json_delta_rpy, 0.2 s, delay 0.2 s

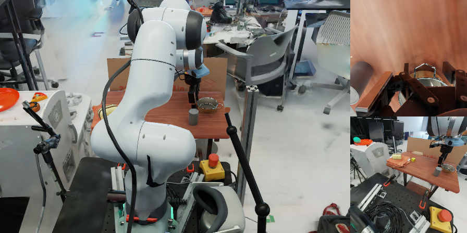R 650 -127 22, -4 -10 -99, 99 -15 -3, 61. Camera -554 -116 845, 80 6 -60, 7 -100 0

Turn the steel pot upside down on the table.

{"arm": {"position": {"x": -0.7, "y": -0.1, "z": -0.4}, "rotation": {"roll": -7.7, "pitch": 1.2, "yaw": 0.0}, "grip": 0.69}}
